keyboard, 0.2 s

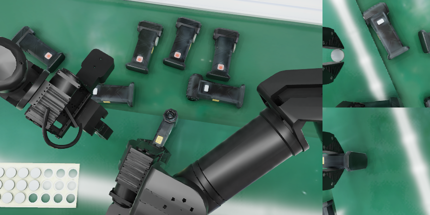R -16 748 108, 15 94 30, -90 0 44, 28. L -150 710 151, 1 100 -1, 84 -1 -54, 25. Camera 810, 0 96 27, 100 0 0

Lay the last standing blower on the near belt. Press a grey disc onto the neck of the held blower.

R> a31 r2 w2 q4 x28 L> d39 r9 w15 q9 x6
